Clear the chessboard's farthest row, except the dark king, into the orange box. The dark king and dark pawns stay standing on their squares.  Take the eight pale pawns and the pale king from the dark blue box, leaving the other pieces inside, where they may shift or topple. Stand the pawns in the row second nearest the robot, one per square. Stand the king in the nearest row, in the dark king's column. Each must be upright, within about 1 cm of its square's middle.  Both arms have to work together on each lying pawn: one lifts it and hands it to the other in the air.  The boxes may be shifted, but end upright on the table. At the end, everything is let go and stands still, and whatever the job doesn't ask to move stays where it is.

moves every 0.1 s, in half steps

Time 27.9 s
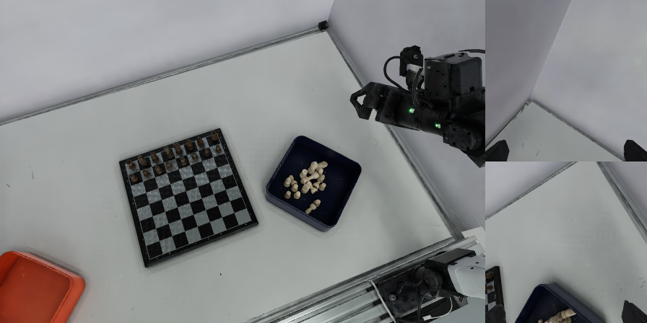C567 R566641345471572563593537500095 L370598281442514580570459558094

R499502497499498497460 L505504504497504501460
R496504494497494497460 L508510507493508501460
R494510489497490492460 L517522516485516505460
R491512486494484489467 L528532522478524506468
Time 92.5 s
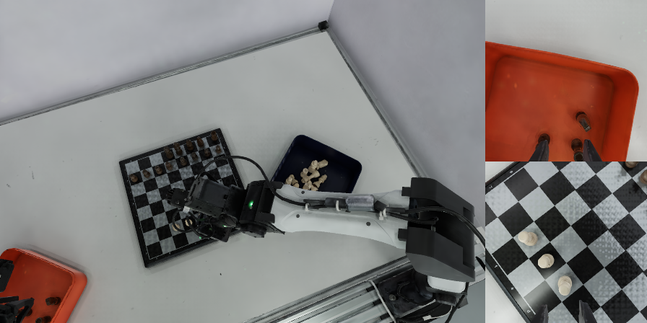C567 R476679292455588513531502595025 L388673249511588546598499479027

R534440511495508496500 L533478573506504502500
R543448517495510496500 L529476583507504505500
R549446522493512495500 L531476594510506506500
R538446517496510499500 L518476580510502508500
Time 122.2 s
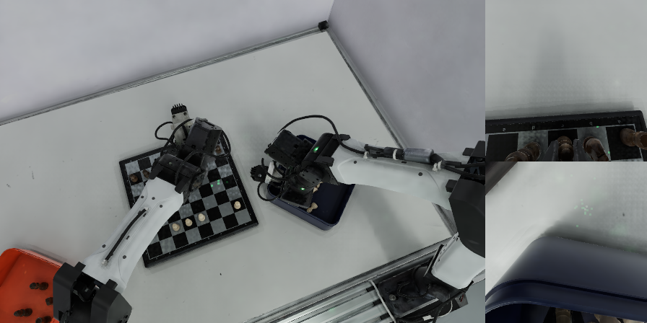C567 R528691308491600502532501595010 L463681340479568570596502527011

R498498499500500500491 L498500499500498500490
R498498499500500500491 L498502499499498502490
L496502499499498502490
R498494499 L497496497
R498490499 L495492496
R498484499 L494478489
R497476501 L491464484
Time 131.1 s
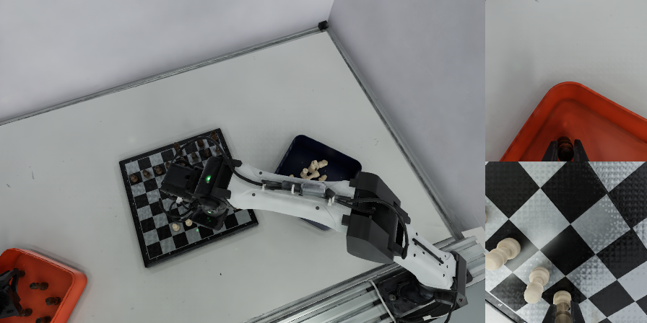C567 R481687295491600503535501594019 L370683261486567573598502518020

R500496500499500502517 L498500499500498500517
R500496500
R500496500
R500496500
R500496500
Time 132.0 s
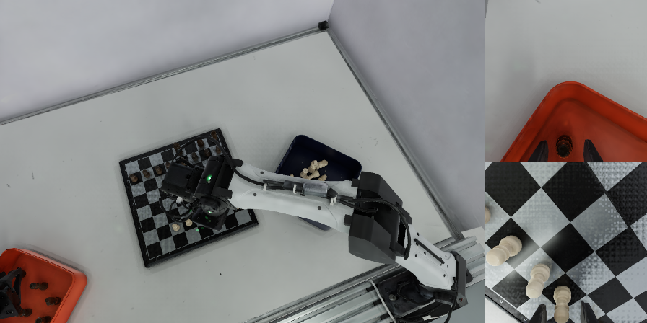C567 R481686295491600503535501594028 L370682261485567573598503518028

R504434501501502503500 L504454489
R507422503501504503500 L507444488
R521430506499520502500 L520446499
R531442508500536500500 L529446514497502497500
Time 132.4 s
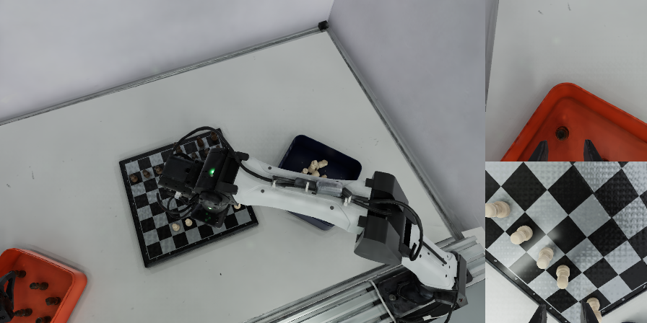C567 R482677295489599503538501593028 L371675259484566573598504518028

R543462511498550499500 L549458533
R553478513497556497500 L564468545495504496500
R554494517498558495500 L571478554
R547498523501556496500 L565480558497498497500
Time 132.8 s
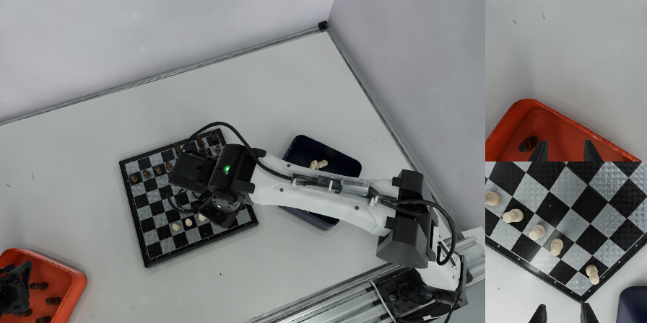C567 R489672294491600503557503582028 L382672265489568573599503512028

R535500527503548499500 L549480554499494497500
R531502525504546500500 L547484555499492497500
R528500526504544501500 L548486558499492497500
R528500526504544501500 L555486561501494498500
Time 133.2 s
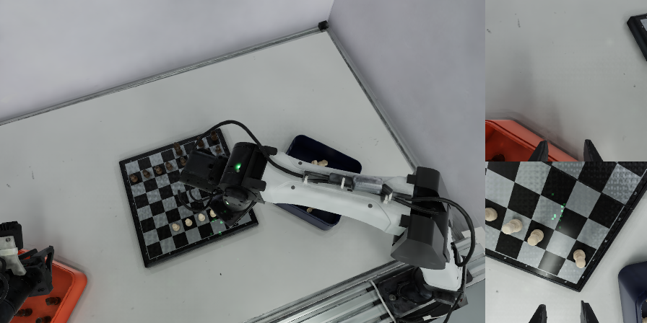C567 R495671295493600504572502569028 L393671273491569572599503510028

R530500527504544501500 L558484566
R530500527504546501500 L559484569503494499500
R530502527504544500500 L556480570504494500500
R532504528504544500500 L557478572504494500500
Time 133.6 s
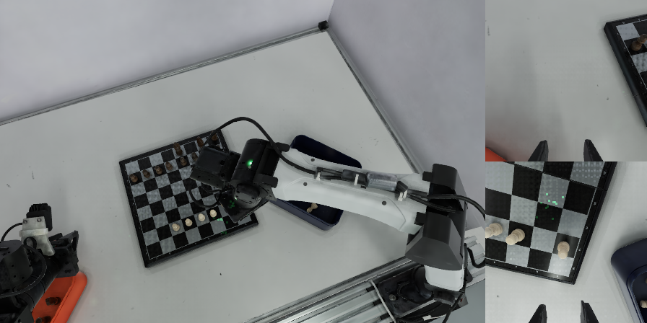C567 R499671297494600505584502554028 L404672281492570571600502508028

R532504528504544500500 L560478571504494500500
R533506526504544500500 L560480571504494500500
R533504526506544500494 L563484568503496499500
R533504526506544500494 L562486566
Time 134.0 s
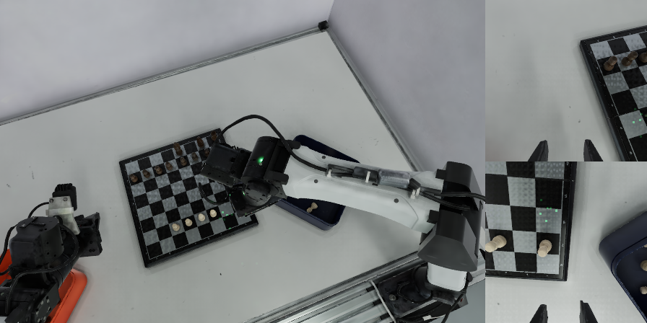C567 R505671298495600506592502538025 L414671291494570571600502507028

R533504524504544500495 L561488563
R533504526504544500500 L564490562500496500500
R535506527505546498500 L565490563
R535508525505544498500 L564492560499498502500
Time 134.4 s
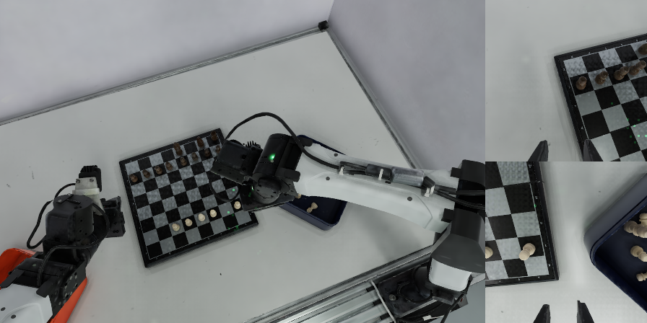C567 R509670299496600507598502520022 L425670300495570572600502505028

R537508526505544498500 L566492561
R537506526505544498500 L567492559
R535506525505544498500 L565494558497496501500
R535506525505544498500 L568494557497498501500
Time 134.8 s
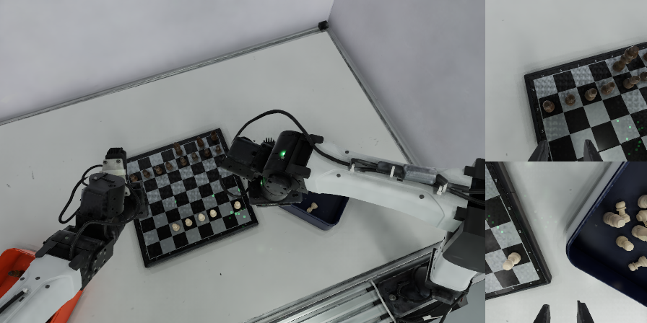C567 R514670301498600507600502501022 L436670309496569572600502504028

R538508524503544497500 L566494556
R538510524504542495500 L565496554497498501500
R540510524504544495500 L567498553
R541512523504544495500 L569498553497498501500
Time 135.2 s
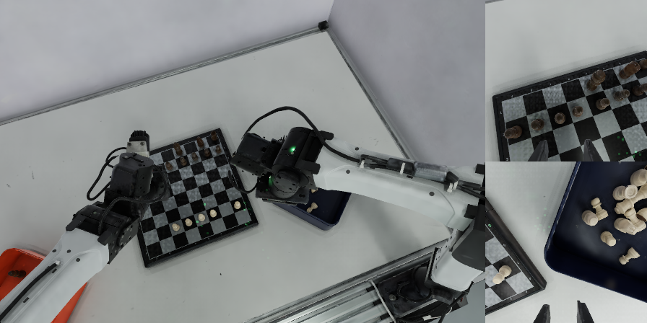C567 R519670302499600507598502483022 L447670318498570572600501502028

R541512521504542495500 L568498551497498503500
R542512523504544495500 L568500551497500503500
R542512523504546495500 L568502551
R539514522504542495500 L558504543495498502500
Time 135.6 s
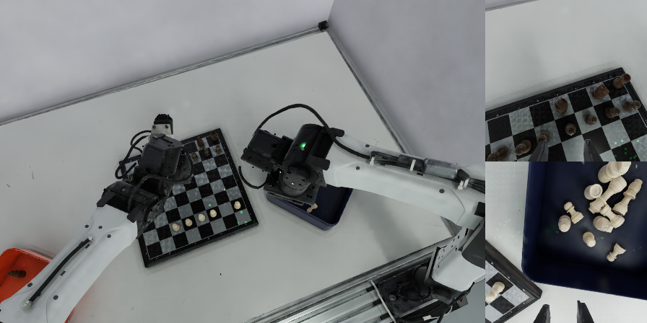C567 R525671304501600507593502464022 L458669328500569572600501500028

R541518523504546495500 L555506539494498504500
R541520521504546495500 L546508531494498504500
R537520521504542495500 L537506526494498504500
R535524520504538495500 L529508518494498504500
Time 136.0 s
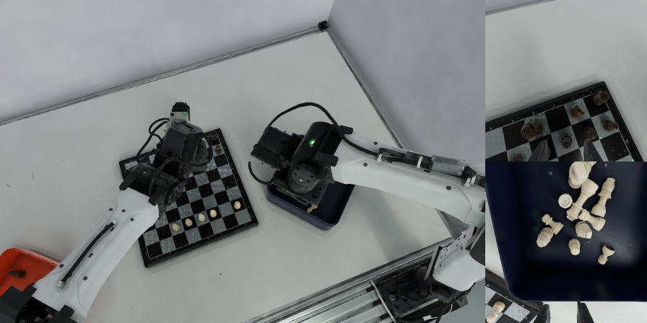C567 R529673305502600507585502447022 L466670334501570572600500499028

R530528521504534495500 L525510514494498504500
R531530519502530494500 L521508513496498505500
R523524518502522494500 L517508507
R515522517504514495500 L512508503
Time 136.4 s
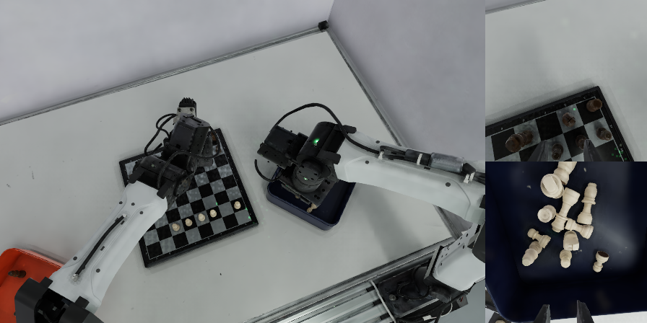C567 R533676306503600506578502438022 L469671337500571571600501498028

R509522514504508495500 L508508501
R510528513502506494500 L509506506
R512528513503506493500 L508508507
R512530513503506493500 L510508508
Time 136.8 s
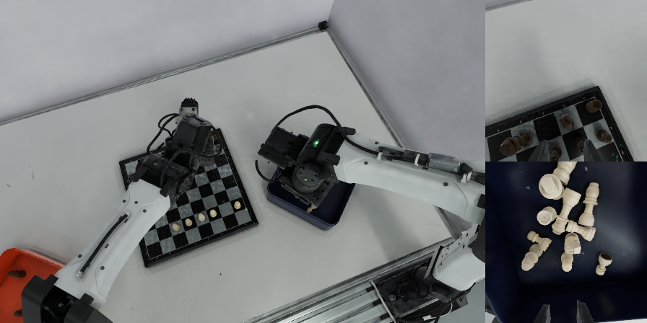C567 R532677306502600507577503437022 L469672338500571570600502498028

R513530511503504493500 L509506506
R513526511501504492500 L507504503
R513522511501504492500 L506500500
R512518513501504492500 L506496500
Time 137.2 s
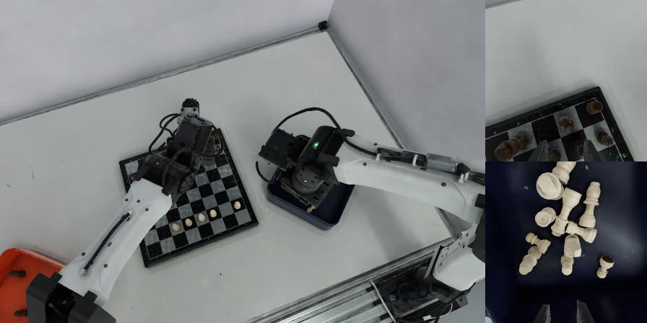C567 R533678307502600507577503436022 L469673338500572570600502498028

R513518511501504492500 L506496500
R513518511501504492500 L506496500
R513518510501504492500 L504498500
R512518509501504492500
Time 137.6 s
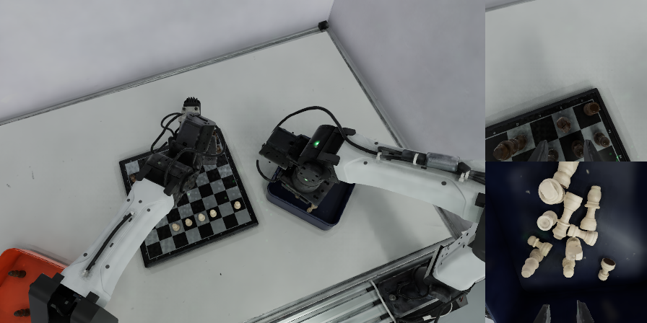C567 R533679308502600508576504436022 L470673338499571570600502499028

R509518504499502491500
R506516500499502493500
R504510500
hold
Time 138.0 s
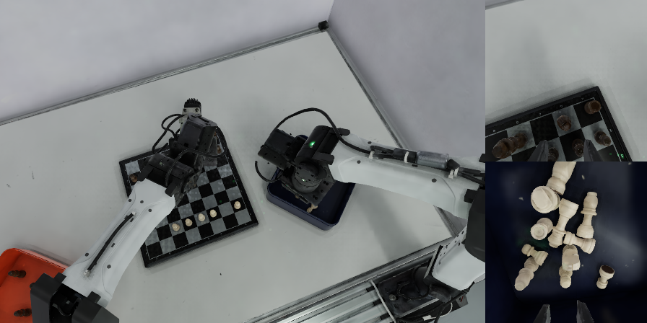C567 R534681308505600508576501435022 L470673338498572570600503499028

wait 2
R502508501 L499508504
R504518501 L498518506
R504528501 L497528512
R503534503 L496536516
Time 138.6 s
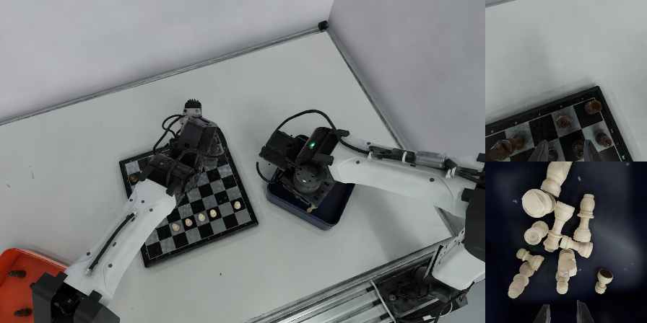C567 R535683308506600507575500434022 L470675338498572569600503499028

R499526504 L499532514
R495524507 L502522518
R493522506 L502506522506500496500
R494520504 L502496522506500496500
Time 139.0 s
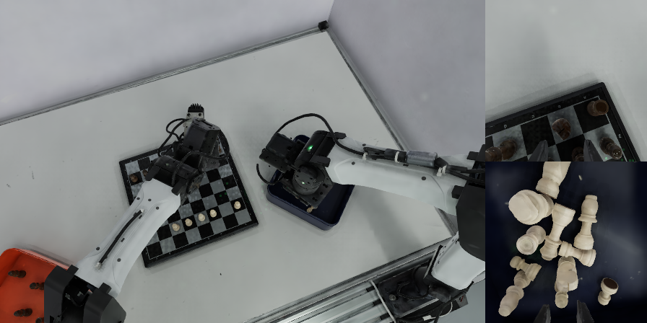C567 R535686308506600507575500434022 L471680339498573569600504499028

R497520503 L500498522506500496500
R496518505 L496504520
R498514506 L494506515
R499516504 L492508514
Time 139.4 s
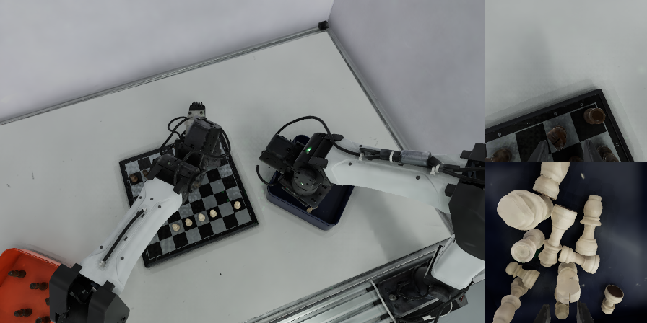C567 R535689309506600508575500434022 L471681341498572570600503499028

R499516504 L492506514
R497514501 L491504516
R497514503 L492504514
R497510501 L491502512
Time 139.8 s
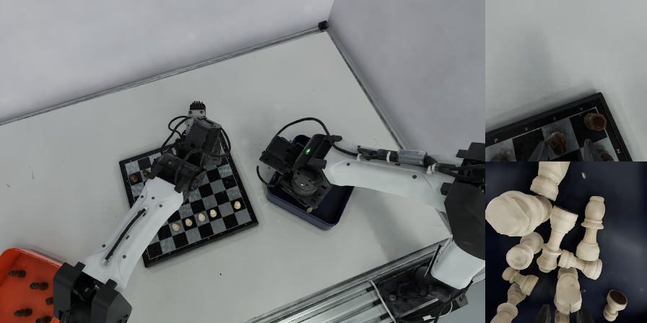C567 R535690309506600508575501434022 L472682342498571570600503500028

R497506501 L491502507
R497504501 L491500507
R497504501 L491500505
R497504501 L491500505
L491502505
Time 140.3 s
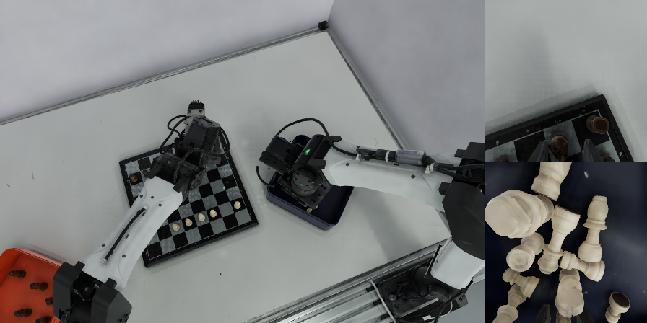C567 R535691309506600508575501434022 L471682343498571570600503500028

L497502503
hold
L506502500
L507502499
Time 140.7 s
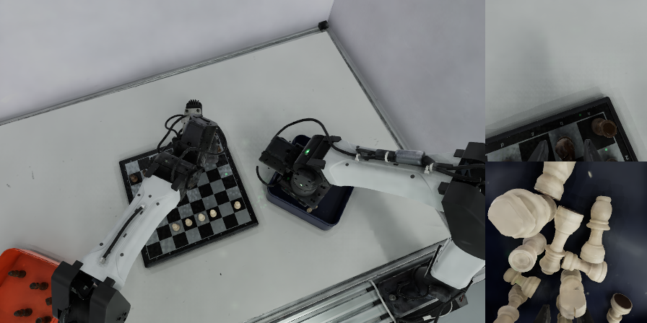C567 R535691309505600508576501435022 L470682343498571570600502501028

L507500499
L504500500
L504500500
hold
hold
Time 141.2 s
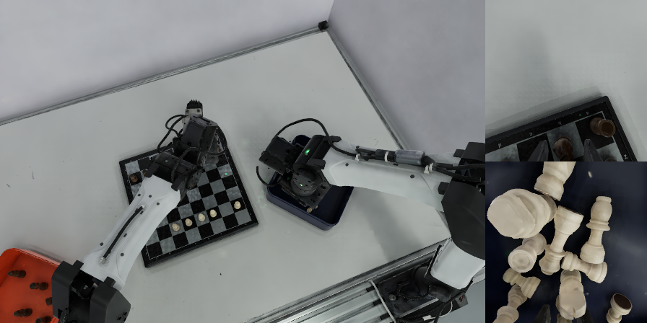C567 R535691309505600508576501435022 L470682343499571570600502500028

R501500498500500500478 L503498499500500500471
R501500498500500500478 L502498501500500500471
R500500500500500500490 L502498501500500500485
R500500500500500500491 L500500500500500500486
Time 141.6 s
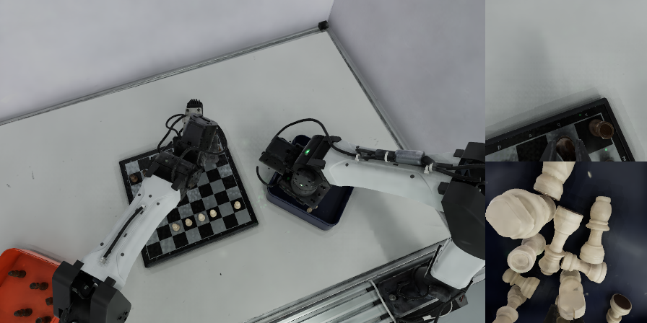C567 R535691309505600508576501435010 L470682344499571571600502500014

R500500500500500500491 L499502497497500501486
R500500500500500500491 L497502497497500501486
R500496500 L499498497500500500490
R500492500 L500494496
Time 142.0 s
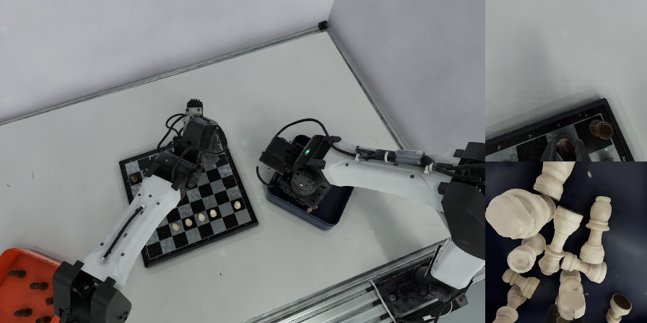C567 R535691309505600508576501435010 L470682344499571570600502500014

R500486500 L500480496503500499490
R501478498 L499466497505500498490
R501466498 L497442497508500497490
R501454498 L499416497512500496490
R501438498 L494388493512500496490
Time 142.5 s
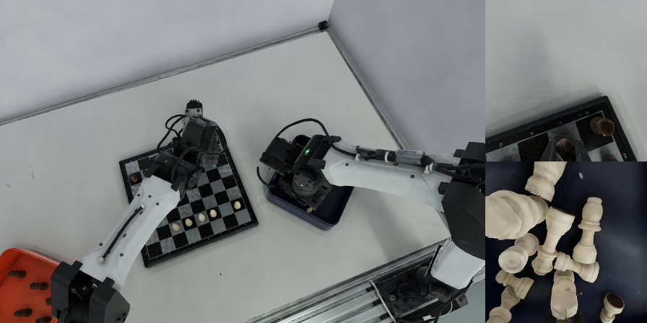C567 R536690308508600506576498435010 L470681343499571570600502500014

R494422504 L490366492513498494490
R490412504504500506491 L471368476506492496490
R488406504504500506491 L454382460498488499490
R483412500504492506491 L436410444491482501490
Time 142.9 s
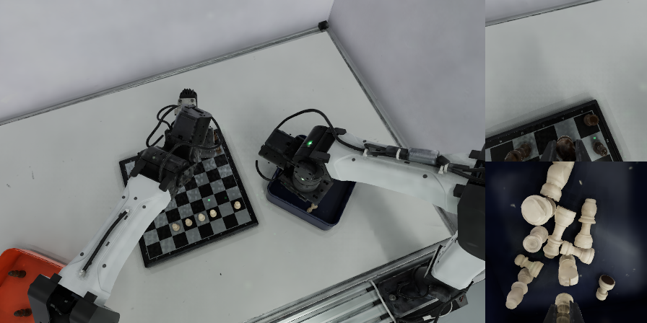C567 R535683309507600507576499435010 L469666340499569572600501500014

R478418496503486503491 L417438433488478502490
R483436493503486503491 L426464447491480501490
R478442491503482503491 L422474447496478500490
R471448486503478503491 L422472452501476498490
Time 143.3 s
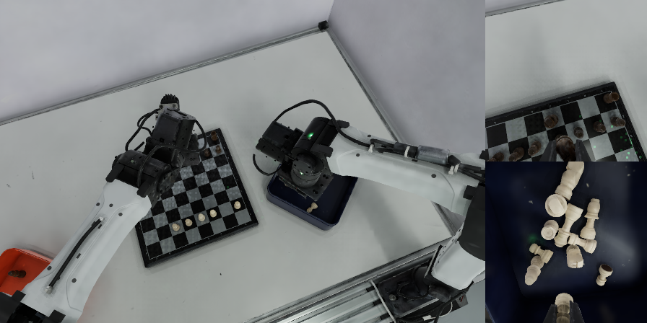C567 R533677309507600507579499438010 L460664331494575566600503506014

R465448486503476503491 L424474448503476499490
R460452488503474503491 L420460453510474497490
R462462487503474503491 L416452456515472495490
R462470487502474501491 L412456450513472494490
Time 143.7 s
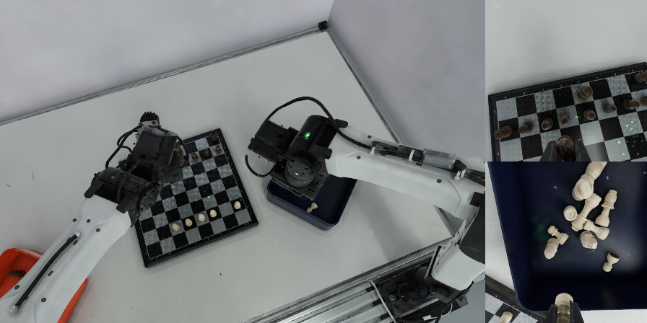C567 R528672308504600509585501447010 L449666321489578562599504514014

R470480488500480500491 L432458466513476494490
R468482489501478498491 L433462469512476496490
R465480490500478500491 L431470462512476498490
R458478487502474501491 L419480444507474499490
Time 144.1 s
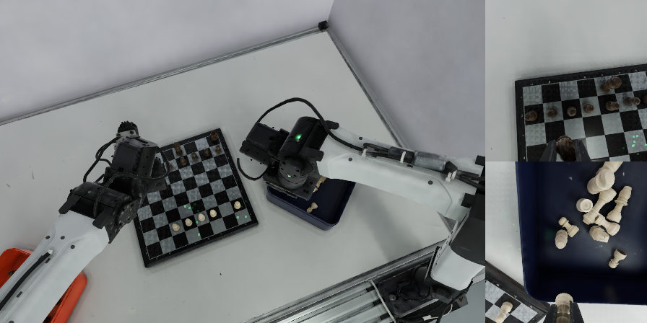C567 R524672308504600509589501455010 L441665315485578561598502521014

R464480488502480501491 L429476457509478499490
R465482486502478501491 L428468460512476498490
R464484488500478500491 L426472458512476498490
R460482488502476501491 L417482443507474499490
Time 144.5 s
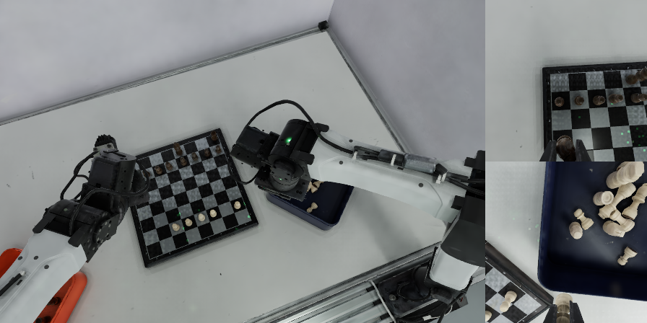C567 R520671307503600509593500463010 L432664307481578560596501528014

R465482490502480501491 L432480456506478500490
R467484487502478501491 L431478457509476499490
R464482488502478501491 L429482452508476501490
R458484487501474503491 L416490436506474500490
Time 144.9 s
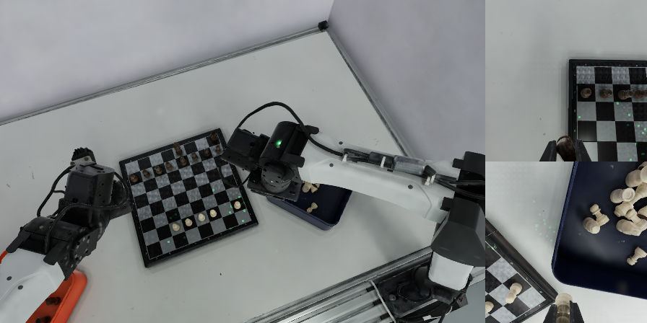C567 R516671306502600509596500472010 L423664300477578558594501535014

R464484488501480503491 L429486450506478500490
R464484488501478503491 L430484453508478501490
R462484487501478503491 L431486451506478500490
R454482486501474503491 L420496436504476501490
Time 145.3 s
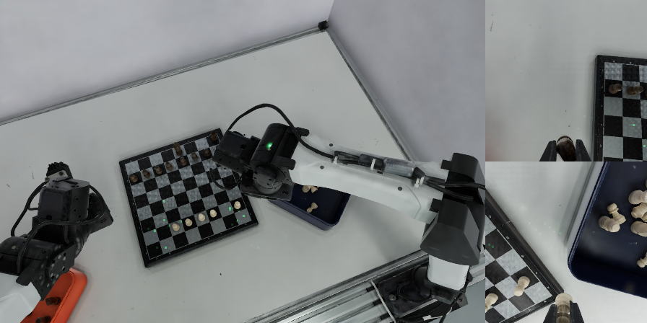C567 R511671305501600510598501480010 L414663293473578556591501542014

R463484485501478503491 L433494447504478501490
R464486483500478500491 L433494447504478501490
R464484483500478500491 L433494446504478501490
R455484484501476503491 L422500432502476501490
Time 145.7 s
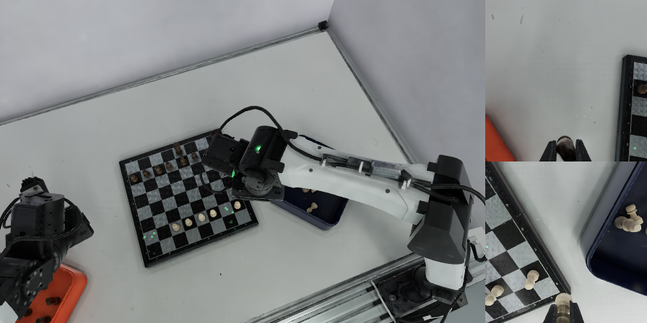C567 R507672304501599510599500489010 L405663285469579553587501549014

R465486484501480503491 L436498444502480501490
R466486482499478502491 L438498445502482501490
R464486483499478502491 L439502441500482500490
R455486484501474503491 L427508428498480499490
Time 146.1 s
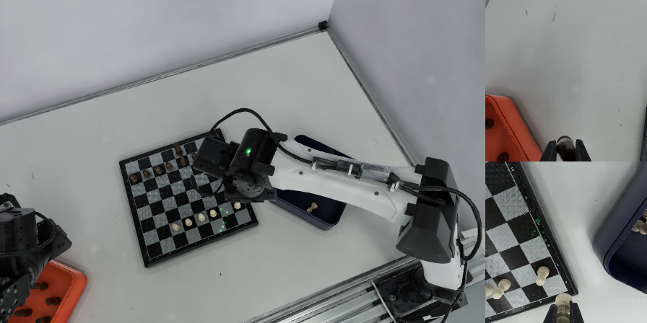C567 R502672304500599510600500498010 L395663278464578550582500558014

R464488481501478503491 L443504443498484499490
R465490480499478502491 L448504443498488499490
R464490481499478502491 L447510438496488499490
R455490482500476504491 L435516425494486498490
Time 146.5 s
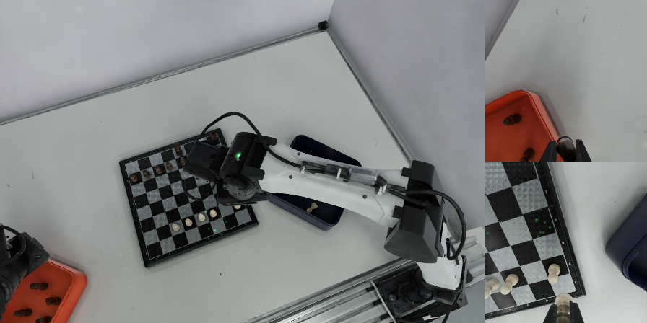C567 R498673303499599510600500507010 L386662270460579547576500565014

R464492481499480504491 L449512439496488499490
R465496480499478504491 L453512440496490499490
R462496481499476504491 L453518438494490498490
R456498480499474504491 L442522430494488498490
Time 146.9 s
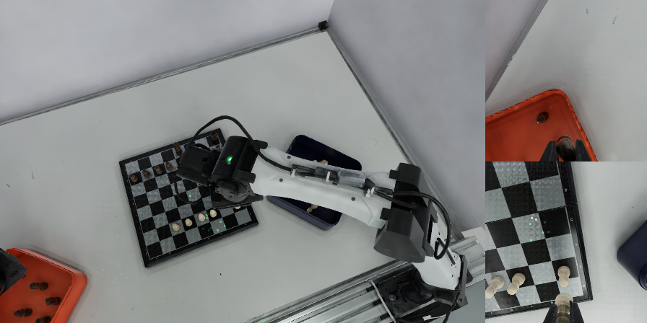C567 R495674302499599511599499516010 L376663262457579543571500570014

R457506479499472504491 L436528427494484500490
R458512477499472504491 L441536431496486500490
R468508479498478506491 L460534450498492499490
R468514483499484508491 L468548461500494500490
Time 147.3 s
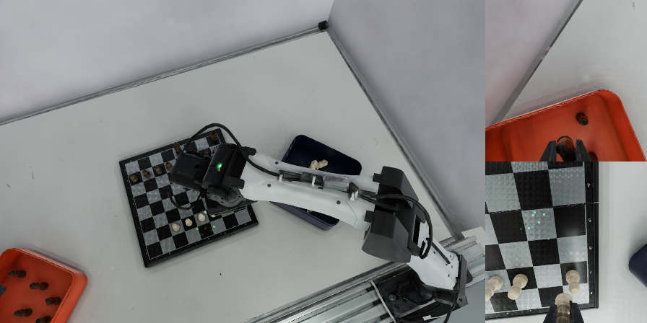C567 R492678301501600510597497526010 L367668252454581536565502576014

R469516486499490508491 L476550473502496501490
R471516486499494508491 L481546482
R476522484498494506491 L487548489
R481524484498494506491 L495546496
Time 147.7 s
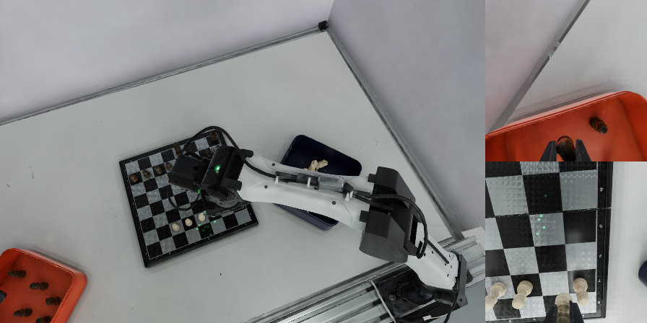C567 R491681301499599510596498527010 L365674250454581536563502577014

R483522483498496506491 L499548497
R483518484498496506491 L500544496
R480510486500496506491 L500532496
R480508486500496506491 L498526495
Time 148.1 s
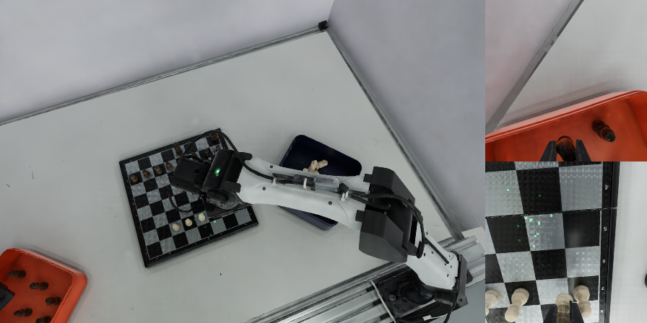C567 R490684301499599510596498527010 L364679250454581536564502577014

R483510484498496506491 L500526494
R485510483498496506491 L501530492
R485510483498496506491 L503534488
R484512485498496506491 L503532488
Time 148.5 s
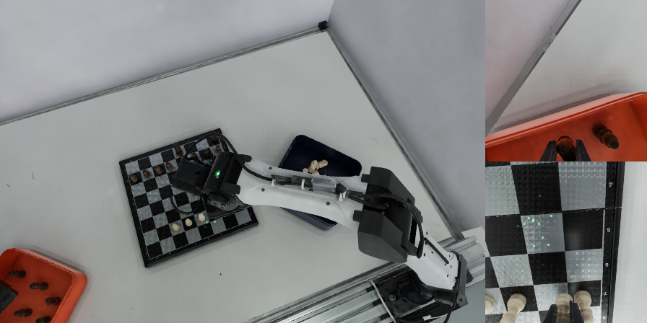C567 R491686301499599510596498527010 L364682251453580537564502577014

R483504484498496506491 L502526490
R481500484498496506491 L502518490
R483498484498496506491 L502514490
R483498484498496506491 L503512488
